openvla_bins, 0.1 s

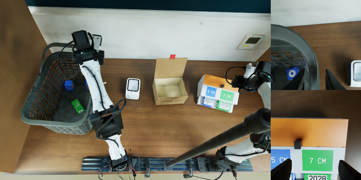R 580 -34 909, 11 -2 99, 96 24 -10, 60. L -190 -168 809, 3 -23 97, 100 9 -1, 26. Camera 940, 4 -54 -84

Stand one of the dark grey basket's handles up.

128 128 128 128 128 128 153 129 128 123 127 128 126 68
